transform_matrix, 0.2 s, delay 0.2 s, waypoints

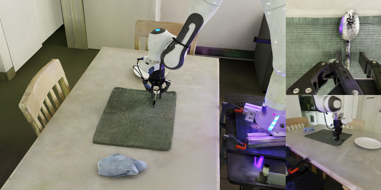R 531 -114 22, -1 1 -100, -100 -4 1, 36. Camera 349 1113 892, 16 -80 -57, -98 -21 1
matrix: 0.039 -0.999 -0.007 0.531 -0.999 -0.039 0.008 -0.114 -0.008 0.006 -1.000 0.022; gripper: 0.036

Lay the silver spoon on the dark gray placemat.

matrix: 0.040 -0.999 -0.004 0.533 -0.999 -0.040 0.001 -0.115 -0.001 0.004 -1.000 0.019
